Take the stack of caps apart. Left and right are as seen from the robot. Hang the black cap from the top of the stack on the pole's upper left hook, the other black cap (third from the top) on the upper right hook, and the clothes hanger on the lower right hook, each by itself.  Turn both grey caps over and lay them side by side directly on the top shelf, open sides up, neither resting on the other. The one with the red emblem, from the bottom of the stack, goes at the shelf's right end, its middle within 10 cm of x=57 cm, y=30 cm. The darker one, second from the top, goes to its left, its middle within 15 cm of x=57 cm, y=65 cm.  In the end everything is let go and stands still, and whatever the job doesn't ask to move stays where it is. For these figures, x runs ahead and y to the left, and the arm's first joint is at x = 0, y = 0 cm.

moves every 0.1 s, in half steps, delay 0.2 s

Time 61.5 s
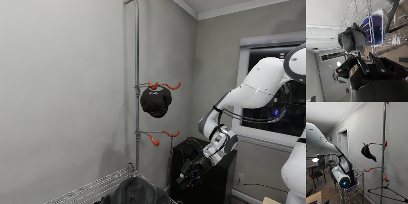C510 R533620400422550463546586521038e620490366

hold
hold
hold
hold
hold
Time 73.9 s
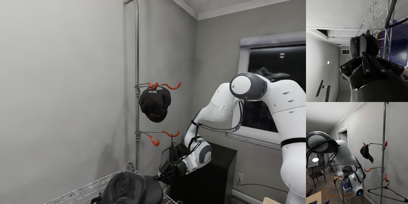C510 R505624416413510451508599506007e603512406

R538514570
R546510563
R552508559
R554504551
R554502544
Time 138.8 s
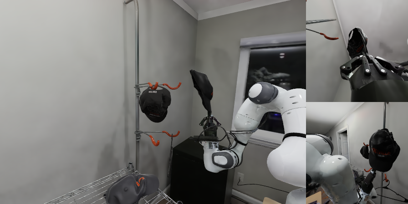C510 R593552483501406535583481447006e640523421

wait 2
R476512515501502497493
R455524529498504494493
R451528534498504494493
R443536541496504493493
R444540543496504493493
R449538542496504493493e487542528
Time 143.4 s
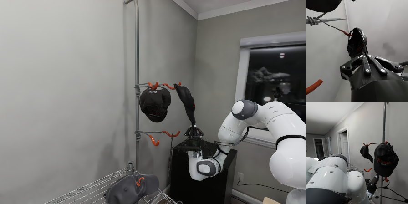C510 R572575495498407538579475444006e629546433

R504498495
R505498497
R505498497
R504500495
R504500495
R504500495
R504500495
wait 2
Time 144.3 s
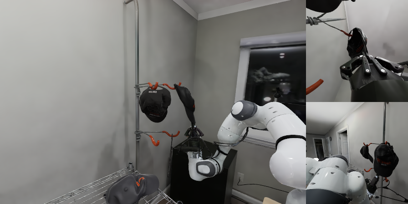C510 R572575495499407537579476444006e629547433

hold
hold
hold
R500500500500500500537
R500500500500500500537
R500500500500500500535
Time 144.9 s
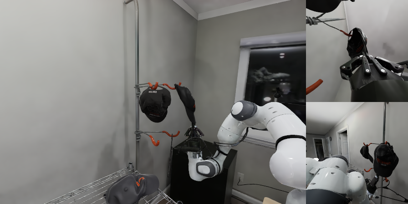C510 R572575495499407537579477444007e629547433

R500500500499500498526
R500500500499500498517
R501500502499500498508
hold
hold
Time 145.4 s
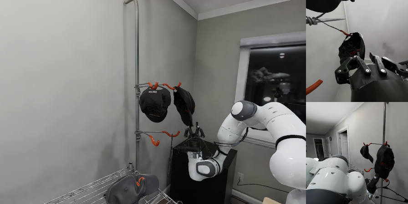C510 R572575494499407537579477443044e629547433

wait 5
R498528489
R499556479
R500574471
R495586463501498497500
R490590459500494493500
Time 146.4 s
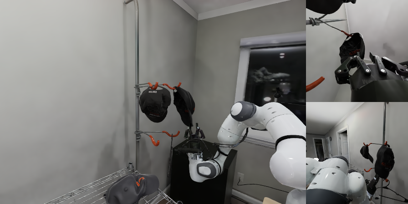C510 R572578493497407537579475444044e628548434

R475572461501486483500
R465550463502480473500
R458530468503476467500
R450520470501474461500
R443512470498472456500
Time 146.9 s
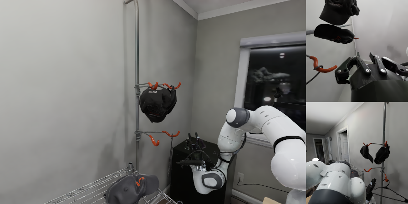C510 R569593486482409537580465452044e624553435

R439508468497470454500
R440506465496470453500
R440508462495472451500
R441510460496472450500
R444512458495472451500
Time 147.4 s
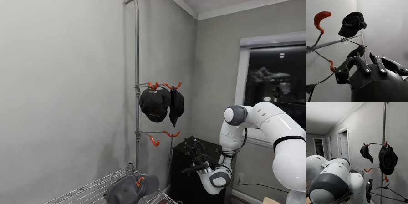C510 R560597480452418531575444466044e620546432

R444514458496472453500
R445516455496472453500
R445516455496470453500
R446518454495470451500
R449518454493470452500
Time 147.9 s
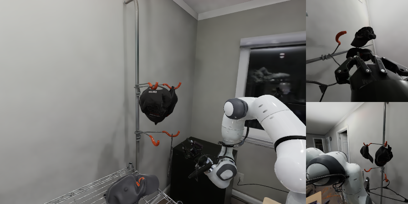C510 R551601473426435519561424477044e616535427

R451518453493472452500
R451518453493472452500
R452520452495472451500
R452520452495472451500
R454522451495474451500
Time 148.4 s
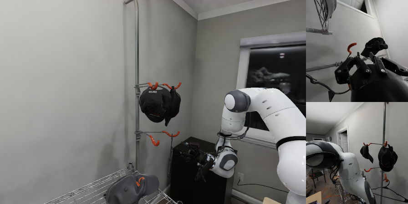C510 R542606465408460504539409486044e613523420

R454522451495474451500
R456524450495474451500
R456524450495476451500
R457524452497476452500
R459524451497478452500
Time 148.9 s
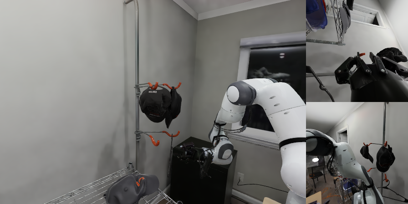C510 R535610458402486488516402489044e610514411

R460526452499478451500
R459526455498480449500
R459528455500480448500
R461526461502484451500
R463522469501486457500
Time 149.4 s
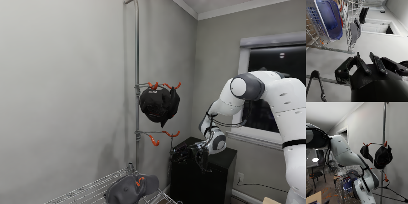C510 R527616448406518471485402486044e606506401

R468518476501490464500
R477514486500494474500
R482514490499496477500
R483514492499498479500
R481514493499498479500
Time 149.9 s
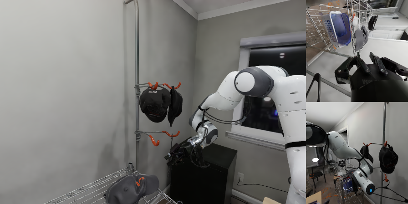C510 R522619443415537464468407480044e604503394

R477514491499498479500
R476512489499498479500
R476512489500498478500
R480508491498500482500
R482504495497502488500
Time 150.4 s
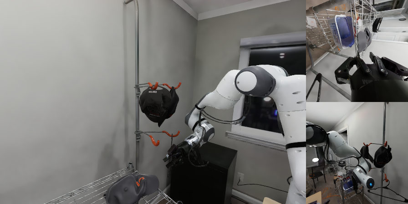C510 R521621442419545462461411477044e603502392

R487502499496504491500
R490504499497504492500
R492504498496504493500
R491502497496504493500
R492500498497502495500
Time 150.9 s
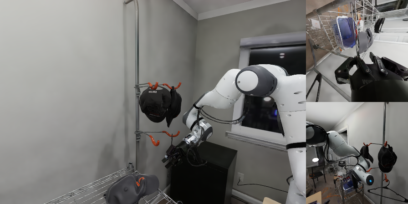C510 R520622441422549462457413476044e603502391

R494500499
hold
hold
hold
hold
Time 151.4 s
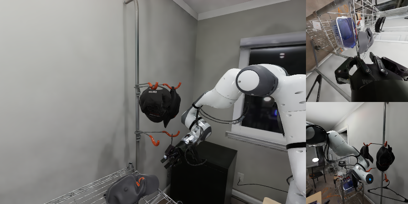C510 R518622441423550462455414478044e602502391

hold
hold
hold
hold
hold
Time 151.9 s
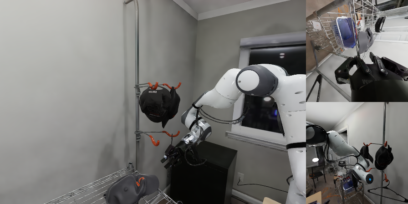C510 R519622441423550462455414478044e603502391

hold
hold
hold
hold
hold
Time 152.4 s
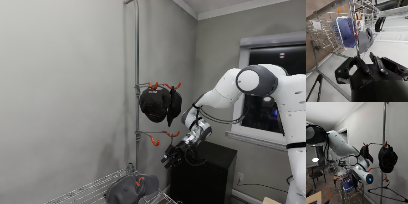C510 R519622441422550462455414478044e603502391

hold
hold
hold
hold
hold
